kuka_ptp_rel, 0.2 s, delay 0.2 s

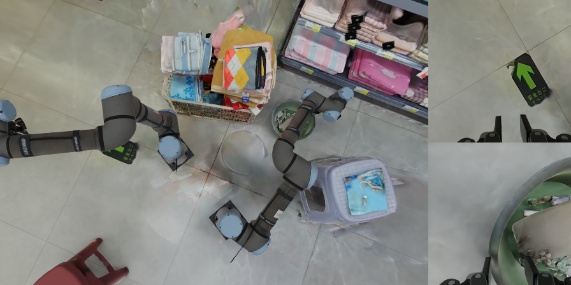R joints -72 -163 -26 -87 95 127, 856 -96 147, -13 5 -99, -93 34 14, 39. L joints 62 -106 -55 -109 90 62, -456 647 633, 0 1 -100, 100 0 0, 23. Camera 52 -56 1709, 11 14 -98, 78 -63 0

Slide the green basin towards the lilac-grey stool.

R: PTP_REL {A1 -0.10, A2 2.42, A3 -2.80, A4 0.38, A5 -0.01, A6 -0.10}
R: GRIP(39.3)
L: GRIP(23.7)
